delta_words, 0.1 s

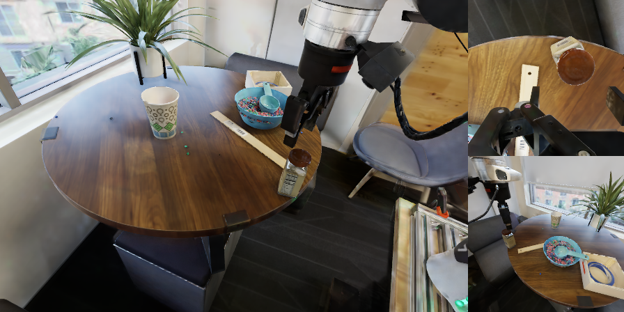R 151 259 359, 1 100 -1, -66 0 -76, 72. Camera 400, 6 67 74, 100 -10 0

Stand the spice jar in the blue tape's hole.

R right 9 down 8 near 14 cw 1 open 1
